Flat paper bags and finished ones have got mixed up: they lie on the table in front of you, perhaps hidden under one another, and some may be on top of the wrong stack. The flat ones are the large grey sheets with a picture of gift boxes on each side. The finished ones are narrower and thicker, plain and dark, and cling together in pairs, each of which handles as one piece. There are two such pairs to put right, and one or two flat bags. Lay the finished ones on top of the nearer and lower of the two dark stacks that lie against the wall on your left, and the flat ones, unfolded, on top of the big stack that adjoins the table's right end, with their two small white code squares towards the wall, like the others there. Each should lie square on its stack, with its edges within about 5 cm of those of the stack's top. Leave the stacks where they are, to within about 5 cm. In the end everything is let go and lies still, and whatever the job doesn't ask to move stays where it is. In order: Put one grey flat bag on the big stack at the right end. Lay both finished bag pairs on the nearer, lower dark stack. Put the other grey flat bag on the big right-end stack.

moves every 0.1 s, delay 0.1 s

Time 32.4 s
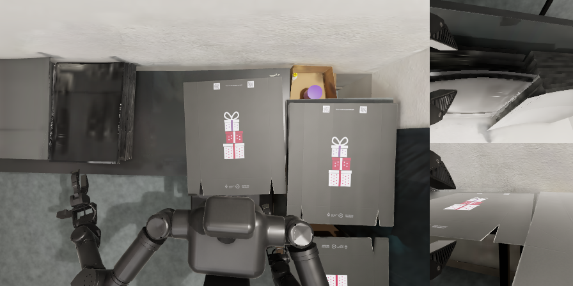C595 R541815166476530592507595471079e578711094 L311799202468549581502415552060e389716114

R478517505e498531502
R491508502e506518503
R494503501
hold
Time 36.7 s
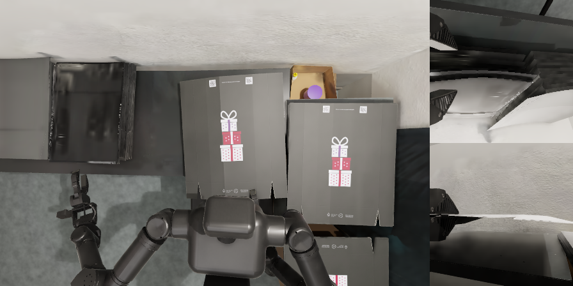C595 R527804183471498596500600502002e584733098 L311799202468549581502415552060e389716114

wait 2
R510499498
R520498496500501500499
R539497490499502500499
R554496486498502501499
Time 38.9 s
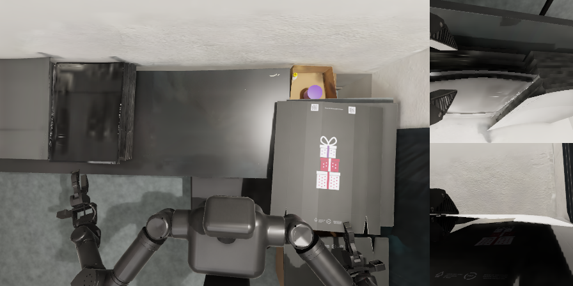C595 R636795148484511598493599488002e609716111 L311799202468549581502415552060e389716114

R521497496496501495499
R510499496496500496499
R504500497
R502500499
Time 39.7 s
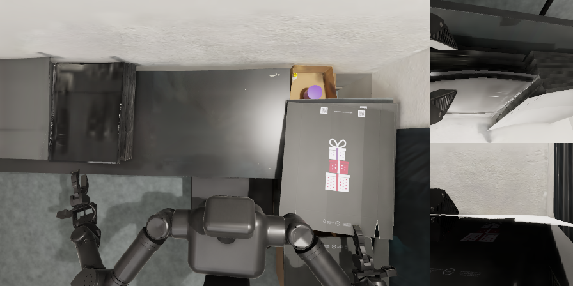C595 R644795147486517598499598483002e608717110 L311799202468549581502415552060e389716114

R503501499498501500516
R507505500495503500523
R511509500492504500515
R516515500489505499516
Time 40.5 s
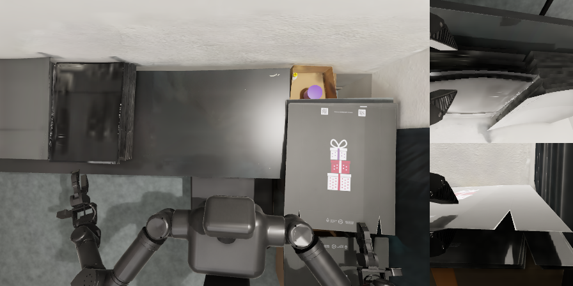C595 R655806146497543590499590457035e608714110 L311799202468549581502415552060e389716114

R511521491486502498500
R506513479491501499500
R503506471496500499500
R501503463
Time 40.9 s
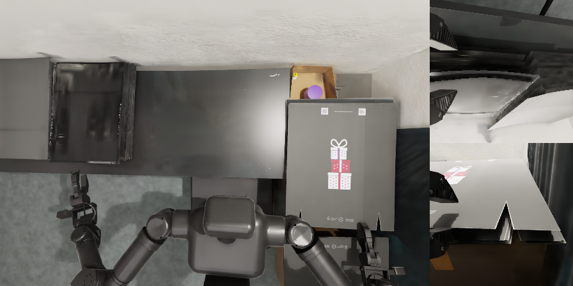C595 R658813141500557582500582443037e609712110 L311799202468549581502415552060e389716114

R499501463
R495493468499500501507
R491486474499500501507
R492484483498501500506
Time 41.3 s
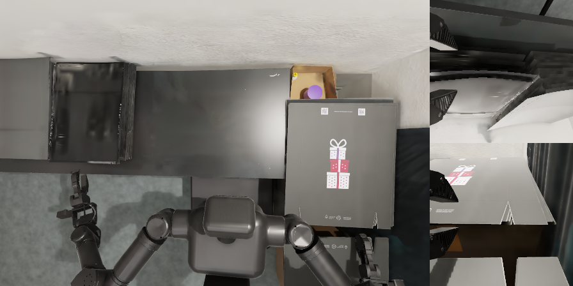C595 R657811128500557582500582443040e608715110 L311799202468549581502415552060e389716114

R492485488
R496491496
R499497498
hold
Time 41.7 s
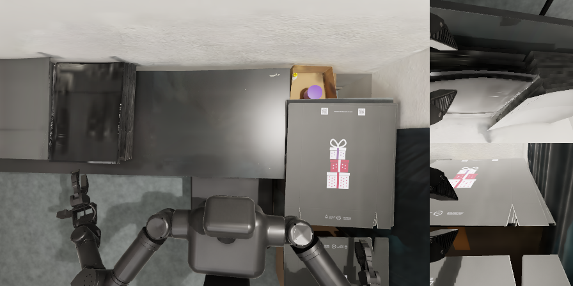C595 R655806124501558581500581442044e606710108 L311799202468549581502415552060e389716114

hold
hold
hold
hold
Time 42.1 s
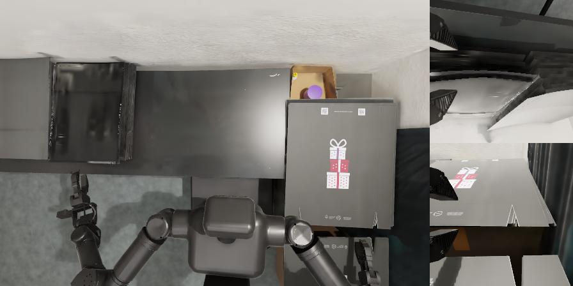C595 R655806125501558581500581442044e606710108 L311799202468549581502415552060e389716114

hold
hold
hold
hold
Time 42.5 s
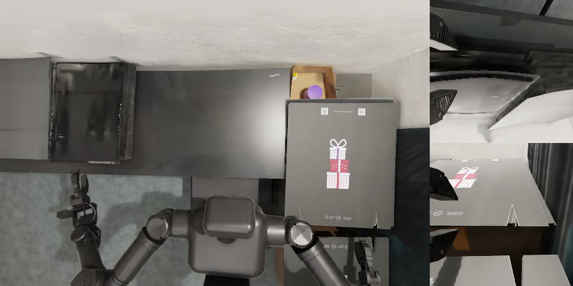C595 R655806124501559581500581441044e606710108 L311799202468549581502415552060e389716114

hold
hold
hold
hold
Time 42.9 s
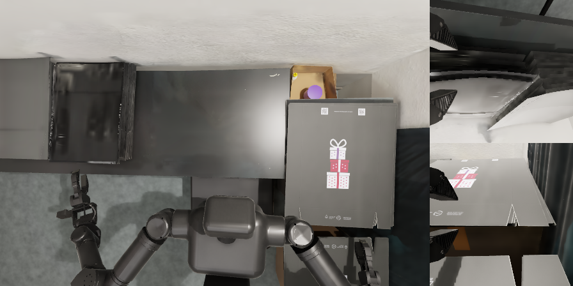C595 R655806124501559581500581441044e606710108 L311799202468549581502415552060e389716114

done
